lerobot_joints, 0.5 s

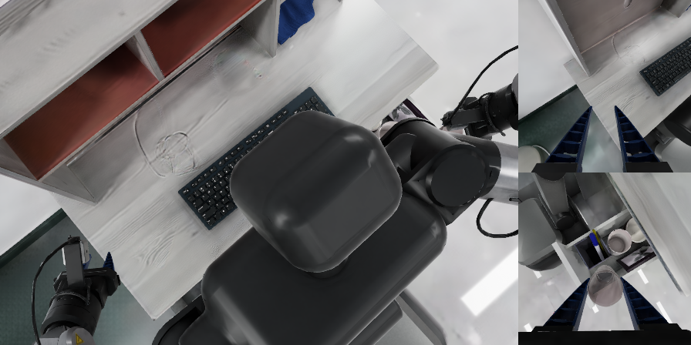R joints 52 -49 -27 -81 79 -65 -32, -29 -514 62, 17 30 -94, 87 -50 0, 54. L joints 30 57 20 -130 -103 -56 -62, 284 320 199, 51 -36 -79, -57 -82 0, 38. Camera 48 69 1246, 14 -12 -98, -66 -75 0
{"right_j1.pos": 52.5, "right_j2.pos": -49.1, "right_j3.pos": -26.7, "right_j4.pos": -80.8, "right_j5.pos": 79.0, "right_j6.pos": -64.7, "right_j7.pos": -31.9, "right_grip.pos": 53, "left_j1.pos": 30.4, "left_j2.pos": 57.0, "left_j3.pos": 19.8, "left_j4.pos": -129.9, "left_j5.pos": -102.7, "left_j6.pos": -55.5, "left_j7.pos": -62.4, "left_grip.pos": 38}

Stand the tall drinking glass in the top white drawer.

{"right_j1.pos": 35.6, "right_j2.pos": -45.6, "right_j3.pos": -17.9, "right_j4.pos": -59.5, "right_j5.pos": 82.3, "right_j6.pos": -62.1, "right_j7.pos": -42.1, "right_grip.pos": 12, "left_j1.pos": 30.4, "left_j2.pos": 57.0, "left_j3.pos": 19.8, "left_j4.pos": -129.9, "left_j5.pos": -102.7, "left_j6.pos": -55.5, "left_j7.pos": -62.4, "left_grip.pos": 38}
